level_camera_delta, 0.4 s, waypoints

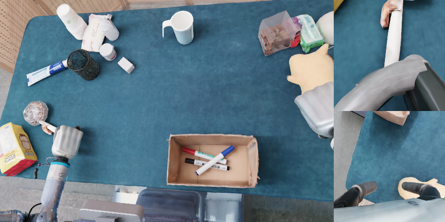R 227 621 148, 3 99 -10, -37 10 93, 43, tips -14 94 121, -31 131 144, -34 76 91, -46 75 79, -60 76 58. L -528 848 173, -46 86 22, 39 -2 92, 16, tips 0 98 109, 20 123 138, 25 79 87, 42 76 78, 55 79 64. Camera 859, -18 94 29, 98 18 0

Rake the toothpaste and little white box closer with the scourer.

R500500500500500500505t500500499l500500500 L500499498499499500514t501499503i500502500
